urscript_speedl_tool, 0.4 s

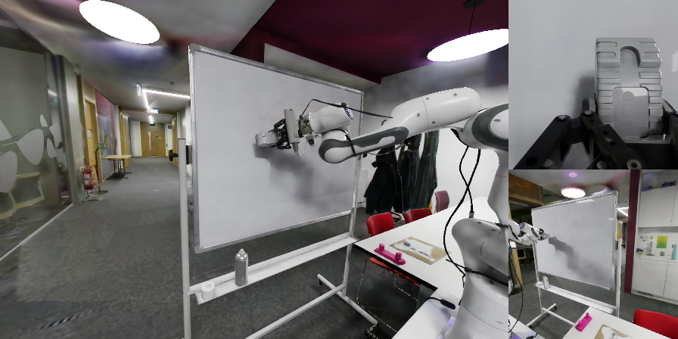R 75 -21 851, -73 31 61, -17 -95 27, 56. Camera 639, 1 14 99, 100 -4 0

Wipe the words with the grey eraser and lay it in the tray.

speedl(in_tool([-0.008, -0.113, 0.016, 0.18, -0.01, 0.07]), a=5)
rq_move(209)
